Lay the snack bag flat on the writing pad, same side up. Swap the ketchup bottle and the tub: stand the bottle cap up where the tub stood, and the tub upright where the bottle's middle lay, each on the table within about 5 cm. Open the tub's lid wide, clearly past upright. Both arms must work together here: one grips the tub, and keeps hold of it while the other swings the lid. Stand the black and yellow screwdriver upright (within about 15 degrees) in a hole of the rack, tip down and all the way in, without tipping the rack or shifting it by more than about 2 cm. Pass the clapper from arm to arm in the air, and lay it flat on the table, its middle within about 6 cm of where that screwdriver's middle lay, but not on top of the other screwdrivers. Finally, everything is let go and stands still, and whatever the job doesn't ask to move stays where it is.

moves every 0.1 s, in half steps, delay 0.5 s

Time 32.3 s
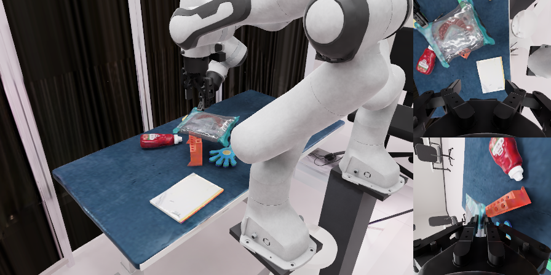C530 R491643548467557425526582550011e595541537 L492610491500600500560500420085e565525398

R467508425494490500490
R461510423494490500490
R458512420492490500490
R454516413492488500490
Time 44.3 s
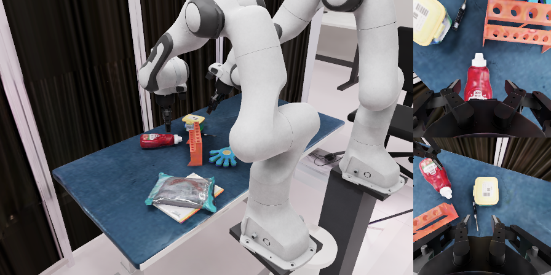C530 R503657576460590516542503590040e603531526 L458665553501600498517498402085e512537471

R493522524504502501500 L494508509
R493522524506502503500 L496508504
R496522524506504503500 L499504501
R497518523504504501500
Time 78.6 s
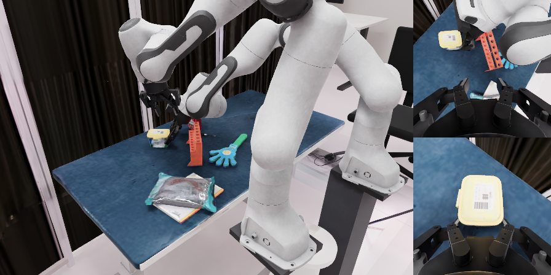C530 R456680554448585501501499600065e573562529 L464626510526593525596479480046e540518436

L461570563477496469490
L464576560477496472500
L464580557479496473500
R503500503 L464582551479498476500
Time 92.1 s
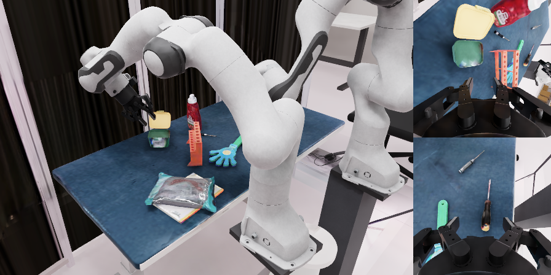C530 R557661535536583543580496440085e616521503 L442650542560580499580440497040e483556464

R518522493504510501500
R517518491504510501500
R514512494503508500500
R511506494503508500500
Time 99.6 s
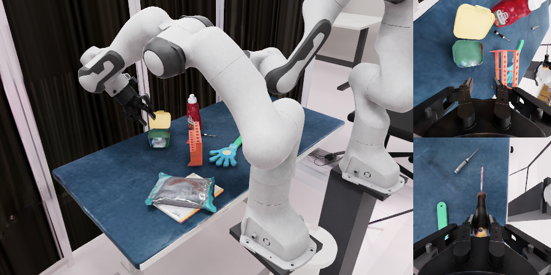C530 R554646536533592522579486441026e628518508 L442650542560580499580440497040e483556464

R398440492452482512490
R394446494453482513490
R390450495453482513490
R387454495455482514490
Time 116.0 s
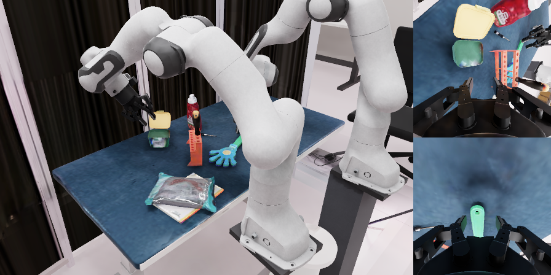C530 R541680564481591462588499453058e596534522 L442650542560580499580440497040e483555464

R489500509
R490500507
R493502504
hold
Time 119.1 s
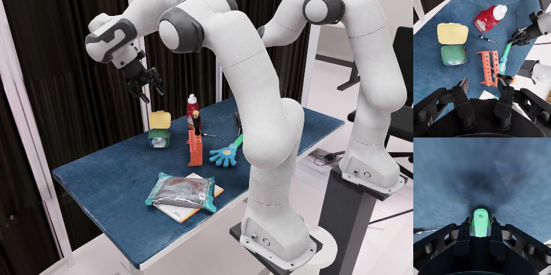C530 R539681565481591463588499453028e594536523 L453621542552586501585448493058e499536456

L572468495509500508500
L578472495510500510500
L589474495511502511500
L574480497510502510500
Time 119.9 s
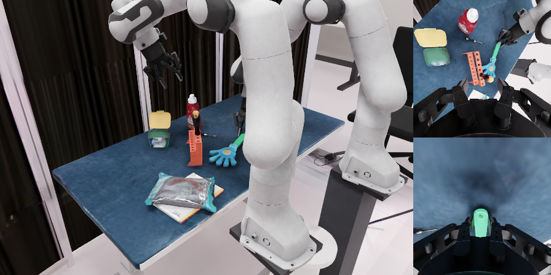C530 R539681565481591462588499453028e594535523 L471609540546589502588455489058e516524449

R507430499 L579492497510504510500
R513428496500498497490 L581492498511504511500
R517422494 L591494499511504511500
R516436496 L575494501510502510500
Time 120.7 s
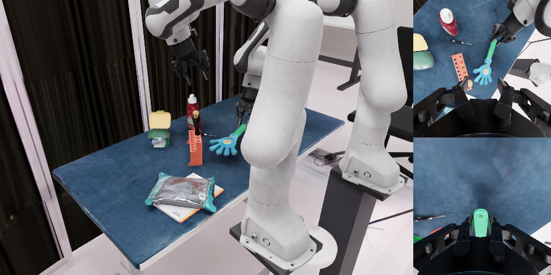C530 R539666566480590462589500454028e604528521 L495607538537593505592464484058e539518439

R552454495501494499490 L579496502511500508500
R566466495501492499490 L582498502511500508500
R583474498503490497490 L593500502511502511500
R572480498501492499490 L578498504510502510500
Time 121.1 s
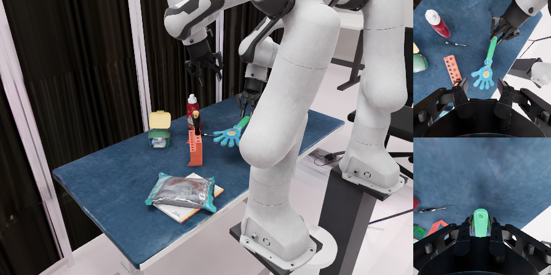C530 R544656566482590461590500457028e614524519 L509608537531595507594471481058e550517433

R574484499501492499490 L581500504510502510500
R579488499500490500490 L583502504511502508500
R588492502501488501490 L593506505511502508500
R574494505501490501490 L579504505510502507500
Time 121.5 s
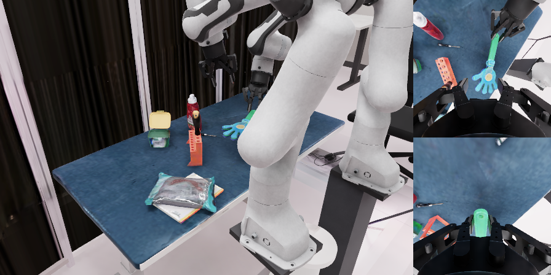C530 R553651565484591461592499461028e624520518 L520609536527596509595476479058e558518428

R574506505501488501490 L582506505511502508500
R574516505501488501490 L583510506511502508500
R581526504501486501490 L593516505511502508500
R565524505503488500490 L579512505510502507500
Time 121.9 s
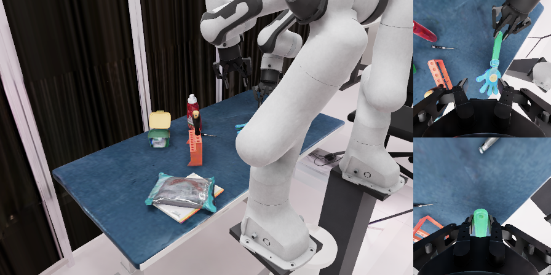C530 R565649565486590459593498464028e632519517 L532612535522597511595481477058e565520422

R542514508504492501490 L578518506510502507500
R518506510504494501490 L578526506510504507500
R506500511506496503490 L585536508509504506500
R503500514507496501490 L574528508509504503500
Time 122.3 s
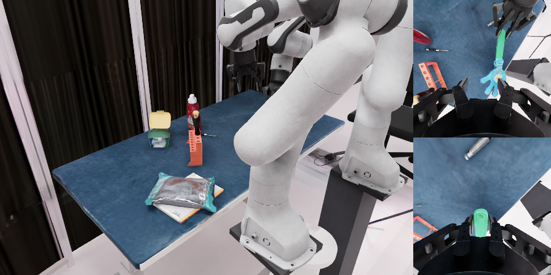C530 R574651565488590458595498468028e636518517 L541615534517598513596486476058e570522418

R503500514506498500490 L569538509509502503500
R503502514506498500490 L565546511509502503500
R503502514 L569560509509502503500
R503502511 L562548511507504499500
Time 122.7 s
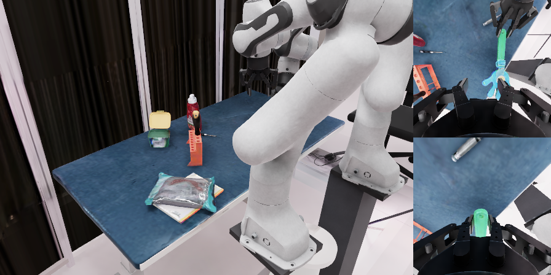C530 R579653564488589457596498471028e638518517 L551620534512598514596493474058e574524414

R503502508 L565554514506504497500
R501502504 L565560519504504496500
L568570522504504496500
L560554522504502493500
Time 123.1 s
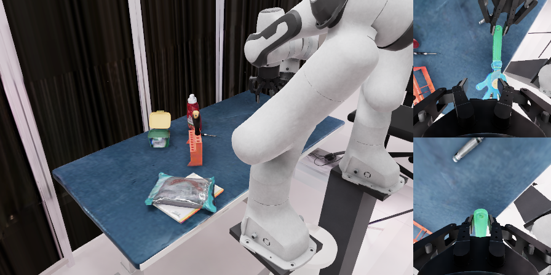C530 R579653565489590458596499471028e638518517 L559629533506598517596499473058e575525414

L550548529503502491500
L541542535501500490500
L537540539501500490500
L537530536501502490500
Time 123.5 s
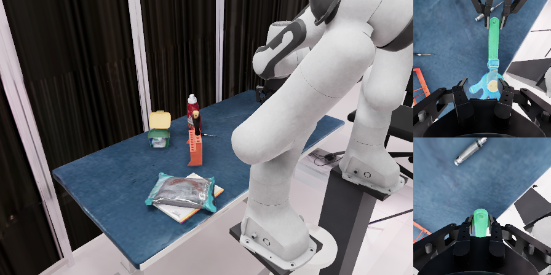C530 R579653566489591459596499472028e638518517 L564638532503598518596503472058e575524416

L538522538501502490500
L538516538503502489500
L540510539503502489500
L540508539501502487500
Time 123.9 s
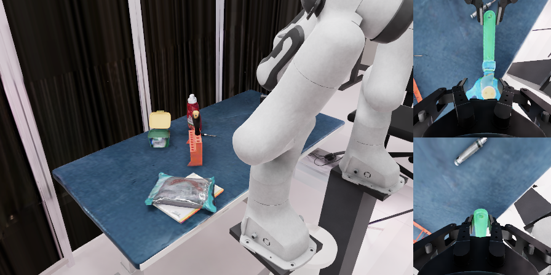C530 R579653566489591459596499472028e638518517 L566646533502598519596504472058e572523423

R499498496 L540506539501502487500
R499498496 L538506541501502487500
R499498496 L538504541504500487500
R499498496 L538500538504500487500
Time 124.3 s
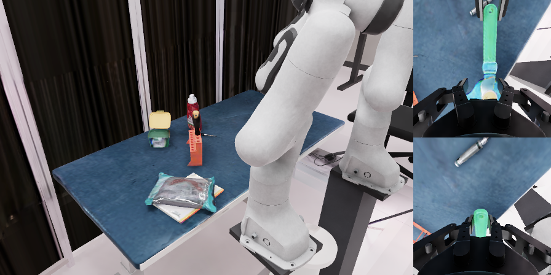C530 R579653566488591460596500471028e638518517 L567651534501598519596504472058e569521430

R499498496 L537492534504500487500
R499498496 L536486532504500487500
L536482532503500489500
L534482531503502489500
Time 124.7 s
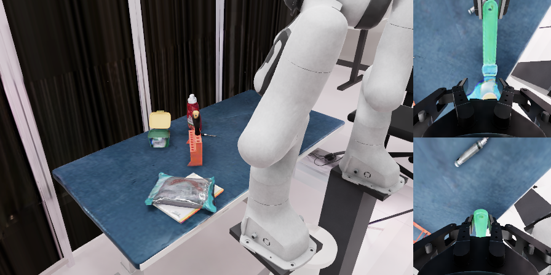C530 R579653566488591460596500471028e638518517 L567654536501598518596504471058e566521436

L533482529504502490500
R496498504 L527486524503500491500
R496498504 L517492514501500493500
R496498504 L509498506
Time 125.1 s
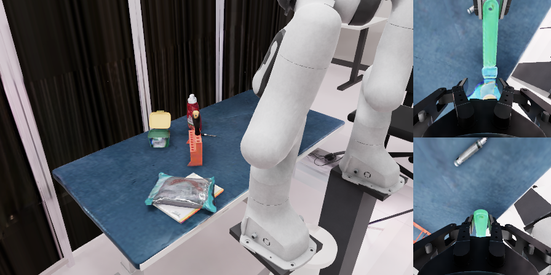C530 R579653566489591459596499472027e638518517 L568655536502598518596503471058e563520438

R496498504
R496498504 L497502497
R496500504 L494502497
R497500503 L494500497
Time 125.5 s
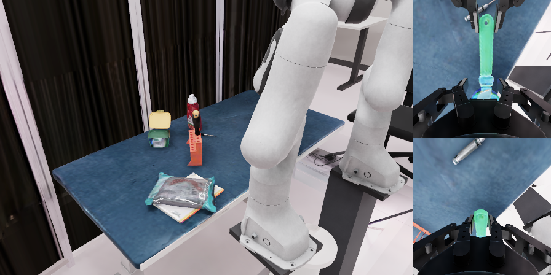C530 R580653565489590458596499472027e638518517 L572653540506598520596500471058e561520440

L494500497
L494500497
L494500497
L494500497
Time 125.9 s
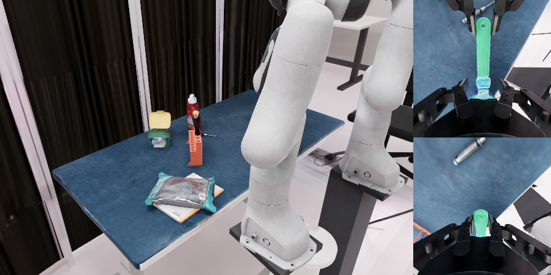C530 R579653566489590459596499472027e638518517 L572653540508598520596498471058e560520440

L494500497
L496500499
L497500497
hold
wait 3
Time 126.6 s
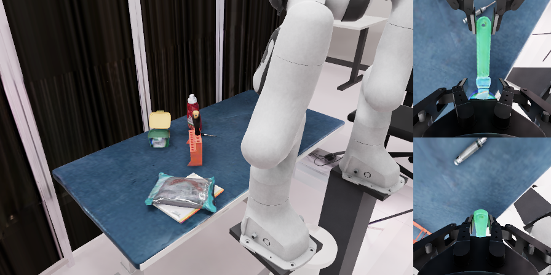C530 R579653566489590459596499472027e638518517 L572653540507598520596499472058e560520440

hold
hold
hold
hold
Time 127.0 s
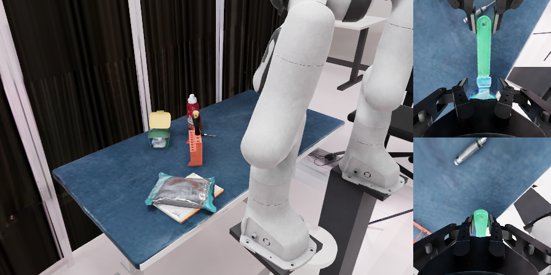C530 R579653566489590459596499472027e638518517 L572653540506598520596500471058e560520440

hold
L503502500500500500460
L503502500500500500460
L503502500500500500460
L501502499500500500460
L501502499500500500463
L501502499500500500472
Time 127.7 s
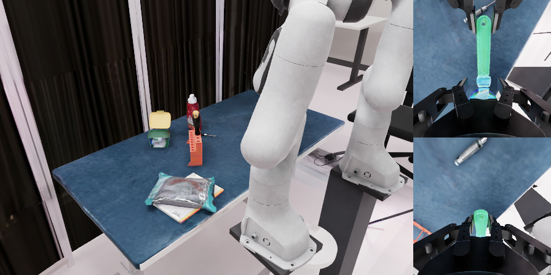C530 R579653566488590459596499472027e638518517 L571653540506598520596500471050e561520440

L501500501500500500481
L501500501500500500490
hold
hold
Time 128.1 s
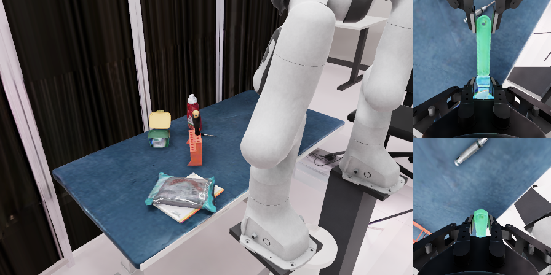C530 R579653566489591459596499471027e638518517 L571653540506598520596500471019e561520440

hold
hold
hold
hold
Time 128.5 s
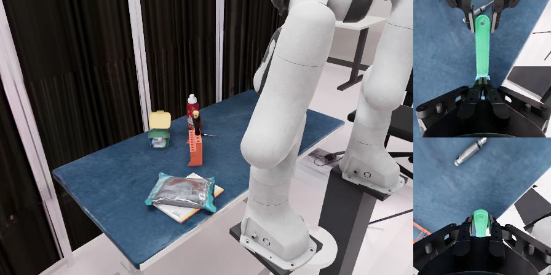C530 R579653566489591459596499471027e638518517 L572653540506598520596500470002e561520440

hold
hold
hold
hold
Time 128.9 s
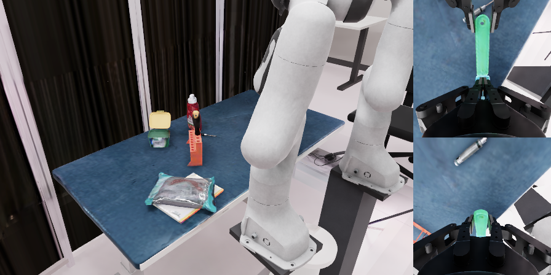C530 R579653566489591459596499471027e638518517 L572653540506598520596500471002e561520440

hold
L501498501499500499540
L501498501499500499540
L500500500499500499540
L500500500499500499540
L501500499499500499537
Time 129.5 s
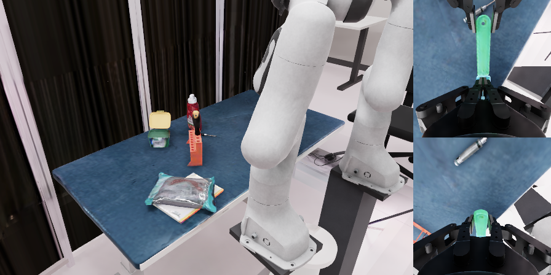C530 R579653566489591459596499471027e638518517 L572653540506598520596500471003e561520440

L501500499499500499528
L501500499499500499520
L500500497499500499511
L499500499
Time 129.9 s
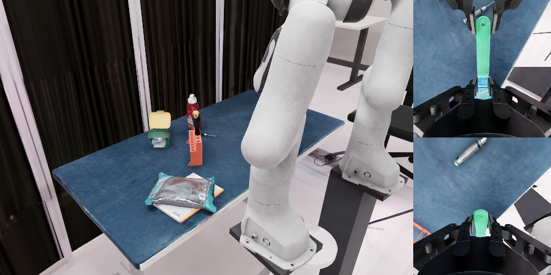C530 R579653566489591459596499471027e638518517 L572653540506598520596500471030e561520440

L501500499
hold
L503500497
hold
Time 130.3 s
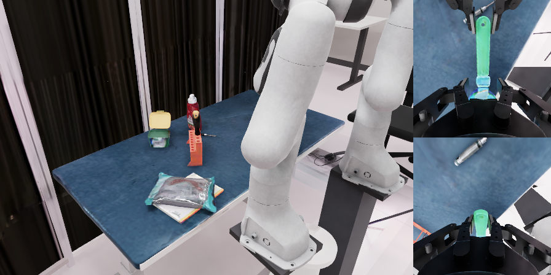C530 R579653566489591459596499471027e638518517 L571653540506598520596500471058e561520440

hold
hold
hold
L500510500
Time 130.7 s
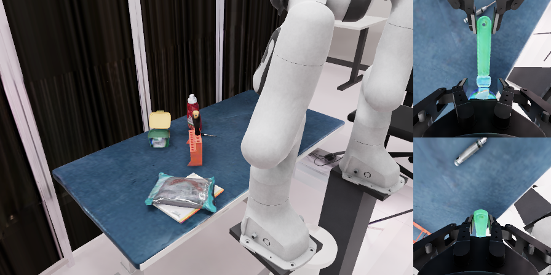C530 R579653566489591459596499471027e638518517 L572653540507598520596499471058e560520440

L500518500
L500524500
L501524501
L501522504504496499500
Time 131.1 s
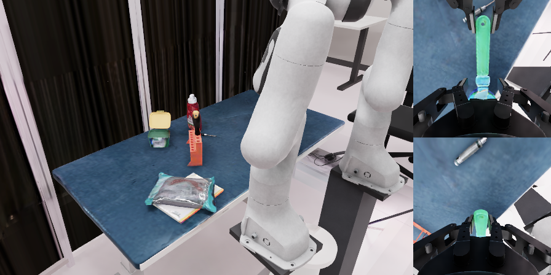C530 R579653566489591459596499471027e638518517 L572653540507598519596499471058e560520440

L503522503506496497500
L503522503506496497500
L500518500504496499500
L497512500
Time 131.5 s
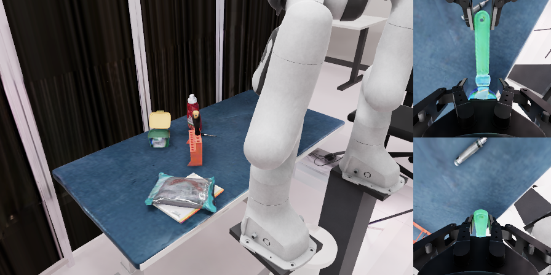C530 R579653566489591459596499471027e638518517 L572656539506598517595500469058e559520443

L496508501
L496506501
L497506503
L496504501
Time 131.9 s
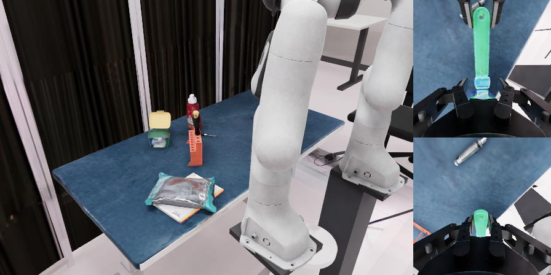C530 R579653566489591459596499471027e638518517 L572658540507598518595499470058e557520446

L494506500
L493506499
L493506496
L494506497
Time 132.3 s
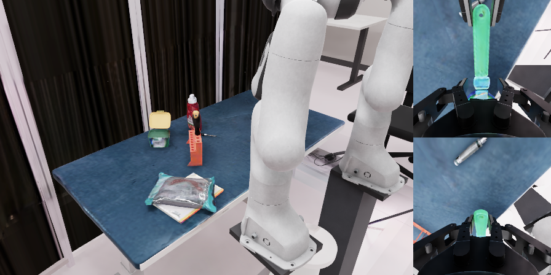C530 R579653566489591459596499471027e638518517 L573659540507598518596498471058e557520446

L497504497
hold
hold
hold
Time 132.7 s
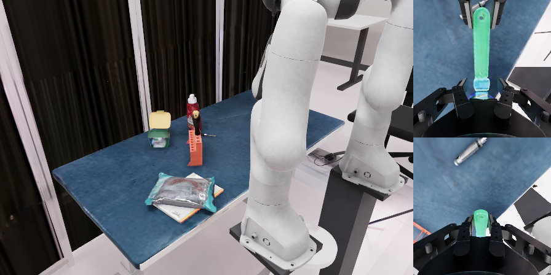C530 R579653566489591459596499471027e638518517 L572659540507598519596499471058e558521446

hold
L501498501500500500460
L501498501500500500460
L501498501500500500460
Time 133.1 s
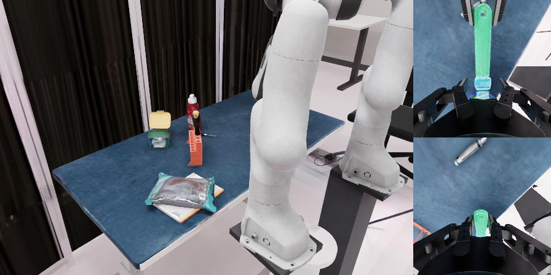C530 R579653566489590459596499471027e638518517 L572660540506598519596500471058e558521446

L501498501500500500460
L501498501500500500463
L501498501500500500469
L501498501500500500469
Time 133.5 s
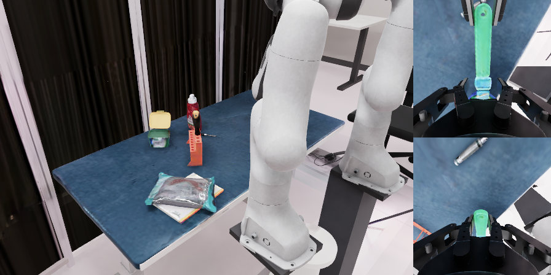C530 R579653566489590459596499471027e638518517 L572660540506598519596500471046e559521446

L501498501500500500469
hold
hold
hold
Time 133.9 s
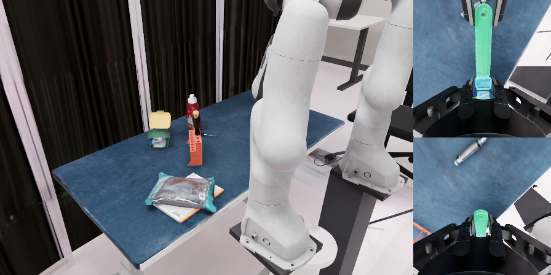C530 R579653566489590459596499471027e638518517 L572660540506598519596500471031e559521446

hold
hold
hold
hold
hold
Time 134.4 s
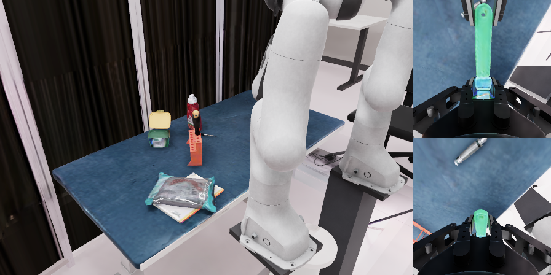C530 R579653566489590459596499471027e638518517 L572659540506598520596500471031e559521446

R500502500500500500531
R500502500500500500531
R500502500500500500530
R500500500500500500522
R499500501500500500515
R499500501500500500506 L497502497
L497502497
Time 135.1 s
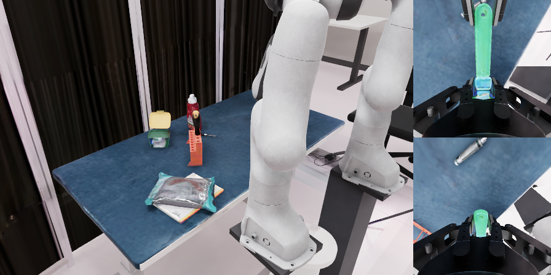C530 R579653566489590459596499471035e638518517 L572659540506598520596500471031e559521446

hold
hold
hold
hold
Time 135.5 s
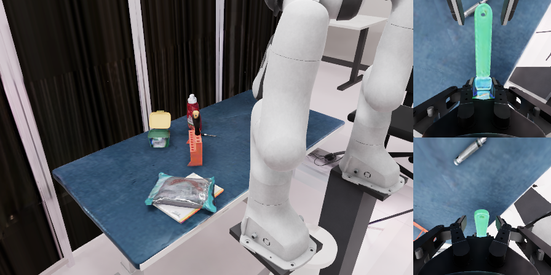C530 R579653566489590459596499471058e639518517 L572659540506598520596500471031e559521446

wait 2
R503474514
R507446527
R509444528
R519444552
R529450570
R535458579
R537464590503498494500 L509506506497510503490
R539474597501496493500 L514510511493520504490
R542482603503496491500 L520514520493528507490
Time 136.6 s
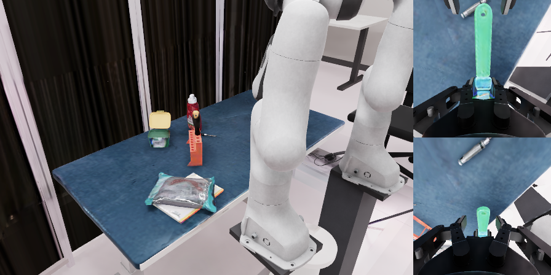C530 R578647568487590458596501472058e640518516 L572659540506598520596500471031e559521446

R535494579501496490500 L523518531490536510490
R524502552501496490500 L527524538487542513490
R513508527500496492500 L530532541486546514490
R509508514499496493500 L531538545486550514490
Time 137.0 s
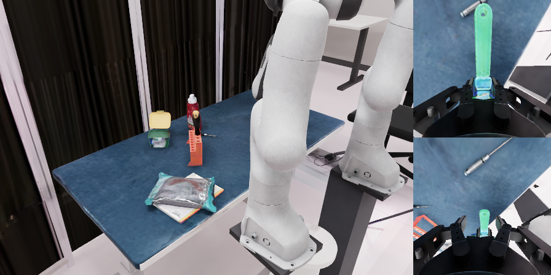C530 R581640579484590459595503470058e641518517 L572660539507598518595499468031e560521447

R507506510499496493500 L531550545486550514490
R507504510500498494500 L531560545485550513490
R506502508 L523552537490536510490
R506502506 L517556531493526507490
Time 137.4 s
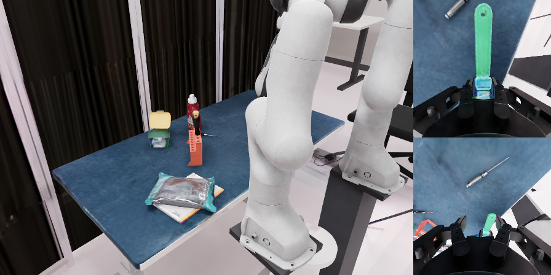C530 R585639587486590460596502471058e637519520 L577662542506599509586499449031e566524451

R506502503 L513556524496518504490
R506500503 L511556517496514501490
R504500501 L510546515497510500490
L509540514499506501490
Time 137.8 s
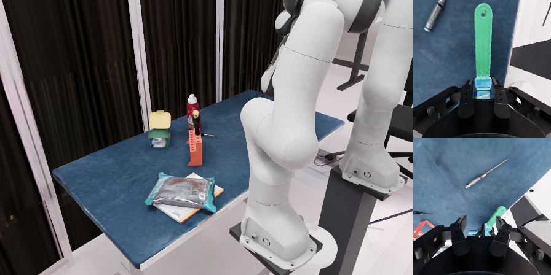C530 R585639588487590459596500471058e635519520 L580667546503600502574499433031e573529455

L509534514
L510532513
L510532513
L510534513
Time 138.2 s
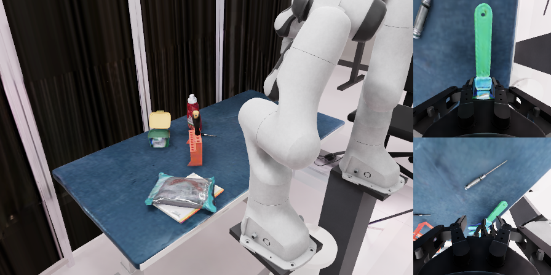C530 R586640589488591459596499471058e634519521 L580674547501600500570499428031e579533460

L509534514
L509530514
L506524514
L507518516
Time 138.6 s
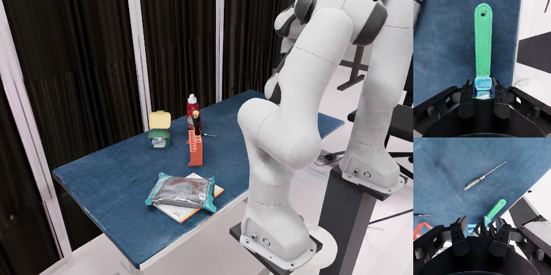C530 R586640589489591459596499472058e634519521 L581676547501600499570499428031e581535462

L509516514
L509514514
L507514513
L504512513
